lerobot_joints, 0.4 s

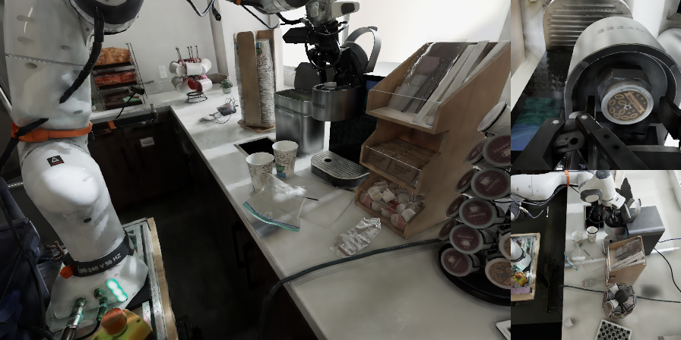R joints 17 17 -14 -84 5 115 -2, 715 61 308, 25 2 -97, -6 100 1, 64. Camera 169 -551 464, 35 80 -49, 89 -44 -9
{"j1.pos": 16.8, "j2.pos": 17.3, "j3.pos": -14.1, "j4.pos": -83.6, "j5.pos": 4.7, "j6.pos": 115.2, "j7.pos": -1.8, "grip.pos": 73}

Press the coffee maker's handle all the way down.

{"j1.pos": 17.0, "j2.pos": 17.1, "j3.pos": -14.2, "j4.pos": -83.8, "j5.pos": 4.4, "j6.pos": 115.2, "j7.pos": -2.0, "grip.pos": 73}
